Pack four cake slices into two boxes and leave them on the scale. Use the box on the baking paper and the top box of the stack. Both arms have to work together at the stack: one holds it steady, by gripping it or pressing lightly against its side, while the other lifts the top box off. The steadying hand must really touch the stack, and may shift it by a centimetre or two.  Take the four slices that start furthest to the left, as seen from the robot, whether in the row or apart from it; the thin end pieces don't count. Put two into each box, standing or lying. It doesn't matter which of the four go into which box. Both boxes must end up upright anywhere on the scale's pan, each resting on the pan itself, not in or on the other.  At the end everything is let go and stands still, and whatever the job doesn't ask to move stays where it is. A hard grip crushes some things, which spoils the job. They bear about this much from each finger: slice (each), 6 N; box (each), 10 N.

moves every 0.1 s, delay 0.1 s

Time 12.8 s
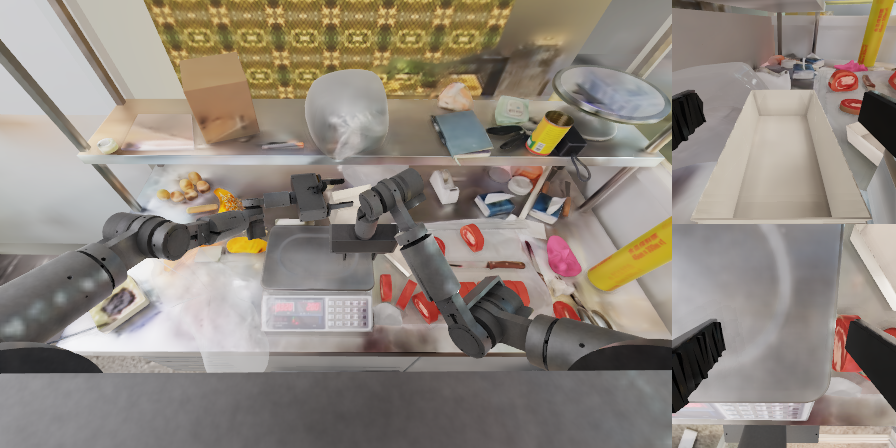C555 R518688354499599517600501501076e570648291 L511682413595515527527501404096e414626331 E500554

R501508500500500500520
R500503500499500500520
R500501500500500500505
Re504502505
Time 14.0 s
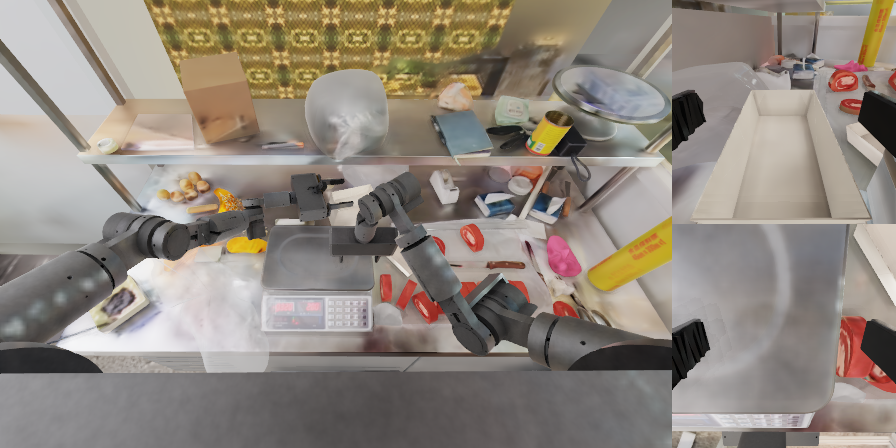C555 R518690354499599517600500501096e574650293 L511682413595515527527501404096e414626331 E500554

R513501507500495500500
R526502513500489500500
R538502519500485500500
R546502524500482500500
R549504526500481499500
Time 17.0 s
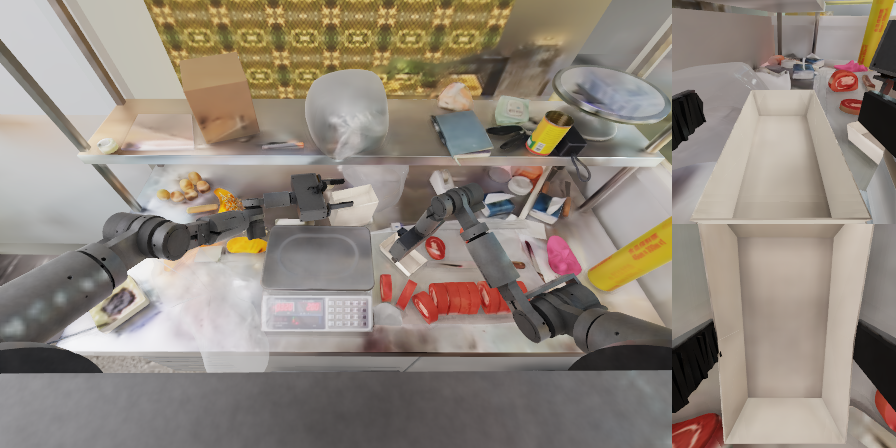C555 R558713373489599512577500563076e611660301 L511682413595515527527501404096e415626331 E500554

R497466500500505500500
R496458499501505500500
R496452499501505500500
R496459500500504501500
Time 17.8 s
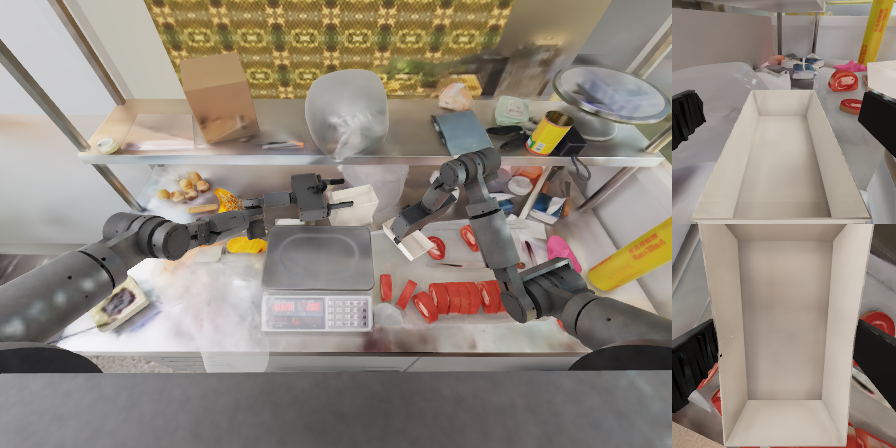C555 R556687373490599514584501554076e603654308 L511682413595515527527501404096e415626331 E500554

hold
R487499494500505500500
R475498488500511500500
R464497482501515500500
R456496477501518500500
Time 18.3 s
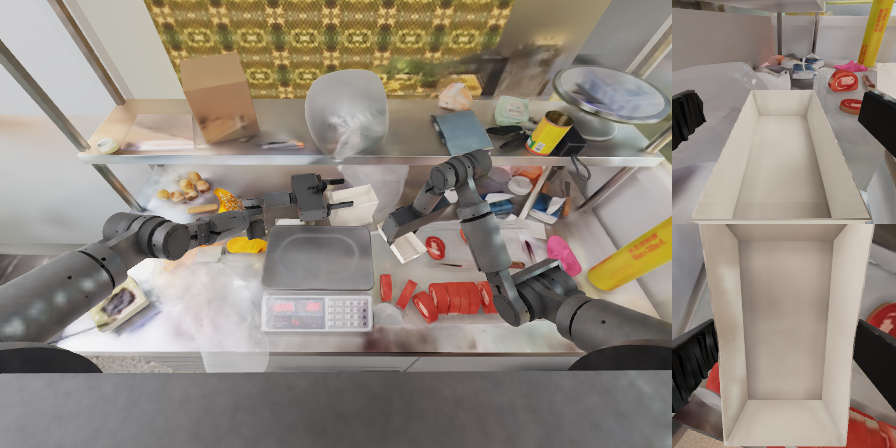C555 R546686368493599516592500540076e595653305 L511682413595515527527501404096e415626331 E500554

R452495475500518500500
R452495476500519500500
R454495477500519501500
R455495477500517501500
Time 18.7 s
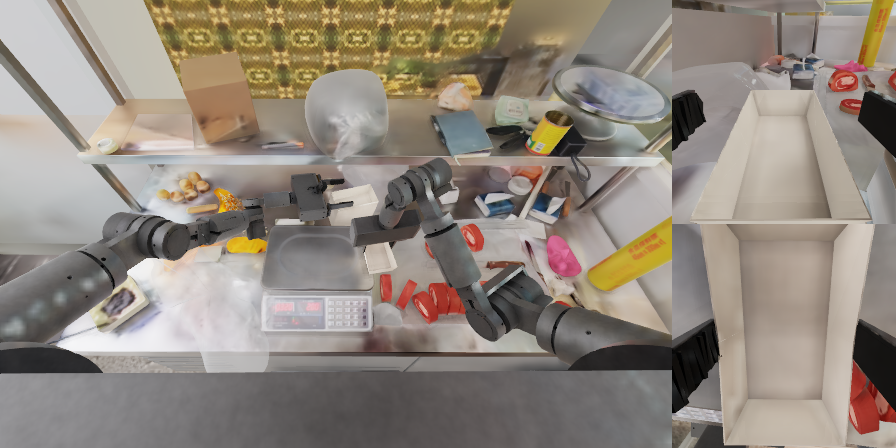C555 R526684358498598517599500510076e579650298 L511682413595515527527501404096e414626331 E500554

R472506485500510500500
R488516493500503500500
R497517497
R500514499e508504504
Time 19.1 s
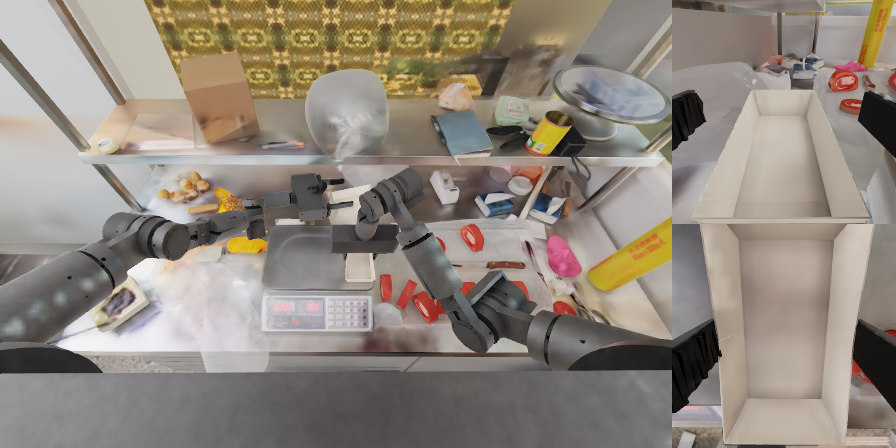C555 R518688354499598518600500501076e572648293 L511682413595515527527501404096e415626331 E500554

R500508500499500500520e508503508
R501503501500500500520
R500501500500501500505
hold
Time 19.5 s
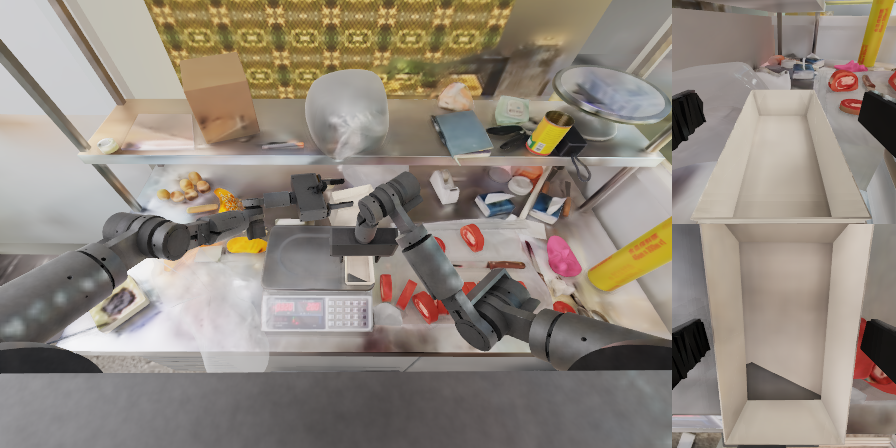C555 R518690353500599517600500500096e574649294 L511682413595515527527501404096e415626331 E500554

hold
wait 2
R501486501
R501471501
R506473515508496501489
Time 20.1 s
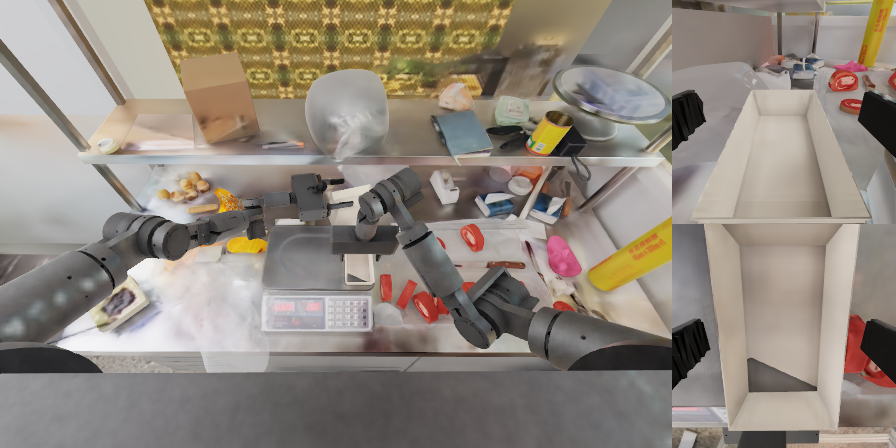C555 R519684353500599516600500500096e575649296 L511682413595515527527501404096e414626331 E500554

R513479528515493502489
R521493539520492502478
R525504548524490503481e552528500
R527509547524489503476e560528496
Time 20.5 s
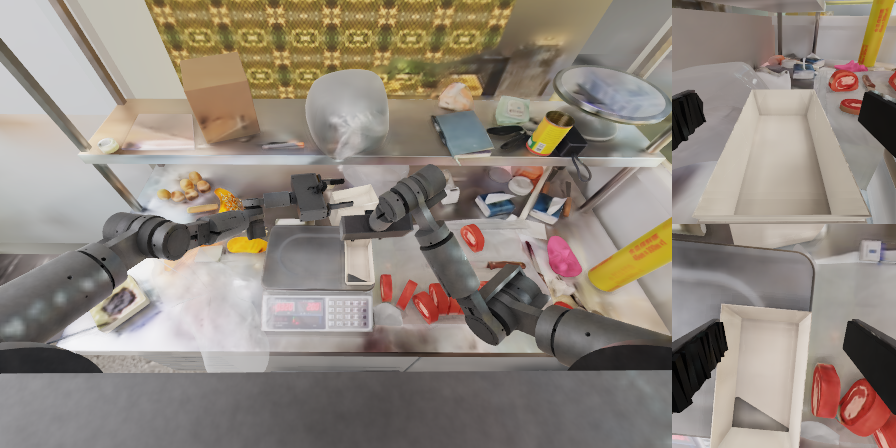C555 R526678371491589546599503514069e587655297 L511682413595515527527501404096e415627331 E500554

R528510548525490502480
R521516541519493501481 L504502502500500499500
R515523534512495500486 L508503503500501498500
R505528530506497500489 L509505503
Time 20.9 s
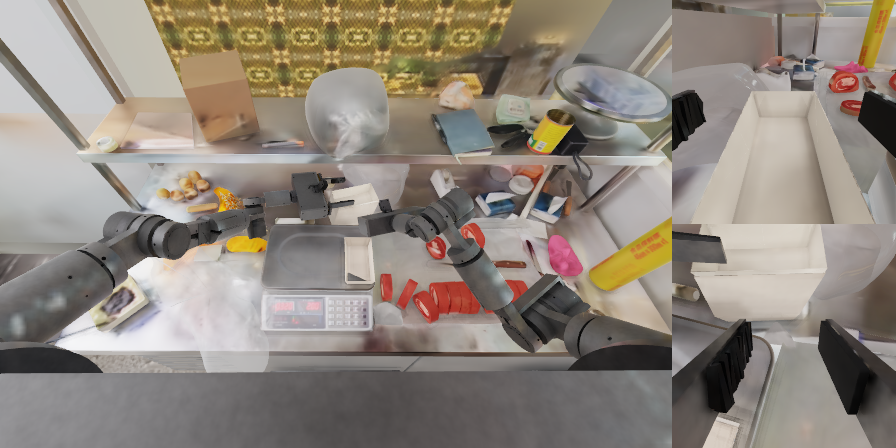C555 R534682390481570568596500527039e606663297 L513681414596513526526501404096e415627331 E500554

R499532525501499500492 L510505503501501499500
R495531523500500500491 L510504503
R495531522500500500492 L510505503500501498500
R500500500 L500500500500500500500 B500500500
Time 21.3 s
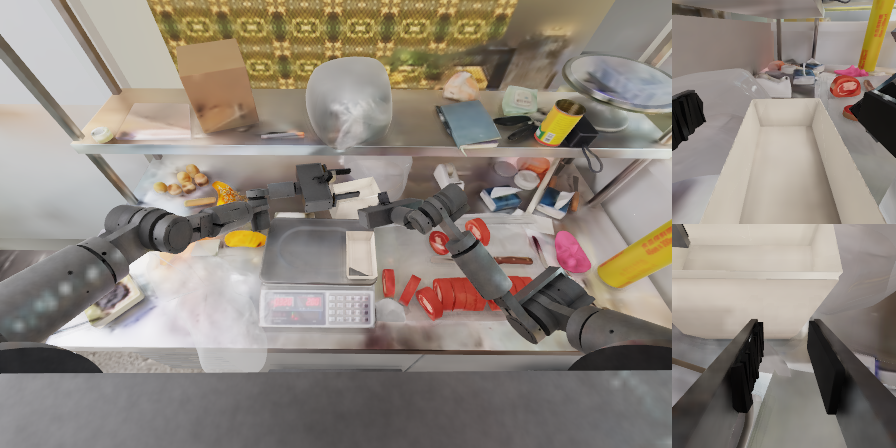C555 R533686399481570569596500527026e607660297 L517671414596511524524502403096e417622332 E500554

R500500500 L500500500 B500500500
R498504507 L497502494
R499501502 L496500497
R500498500e499502502 L498498500e497518492
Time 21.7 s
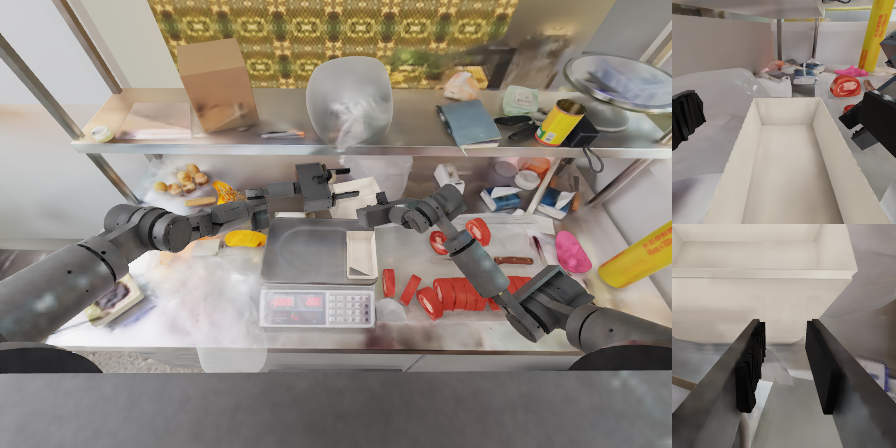C555 R533686399481570569596500527025e607659297 L516671413596511524524502403096e416623331 E500554

Re499506502 Le497521492
L499504499
hold
hold
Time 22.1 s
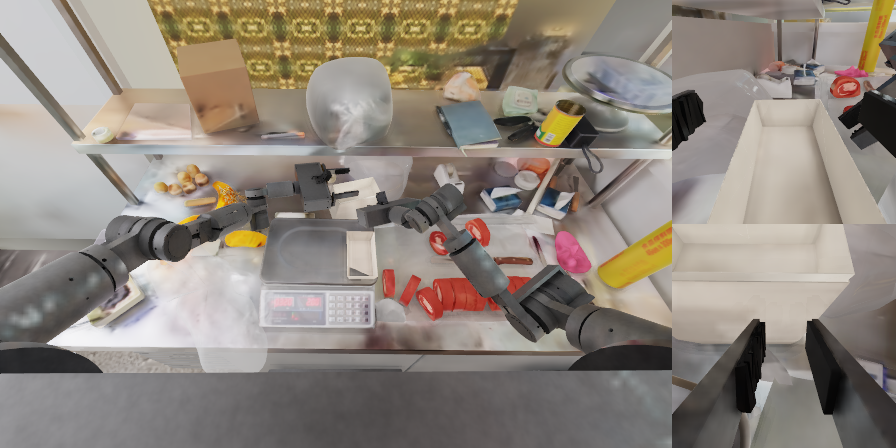C555 R533686399481570569596500526025e607659297 L516672414596511524524502403096e415626329 E500554

hold
hold
hold
hold
